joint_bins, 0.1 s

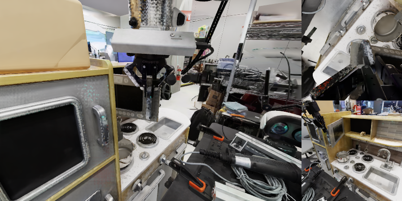R joints 13 -5 10 -142 -26 139 92, 463 145 433, 19 -24 -95, 76 65 -1, 17. Camera 232 406 544, 60 -71 -36, -75 -66 5

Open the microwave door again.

128 128 128 128 128 128 128 12
